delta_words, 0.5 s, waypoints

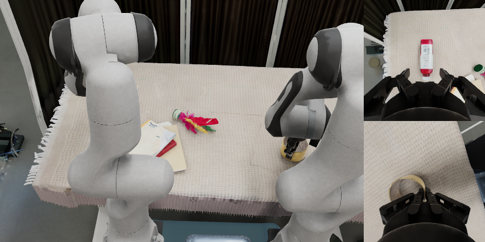R 388 1060 834, 0 100 -1, -54 -1 -84, 5. L -293 960 1075, 3 95 30, 100 0 -10, 85. Camera 1098, 0 73 68, 100 0 0

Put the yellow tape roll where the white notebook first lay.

R right 1 down 3 away 11 tipaway 1 ccw 1 close 5
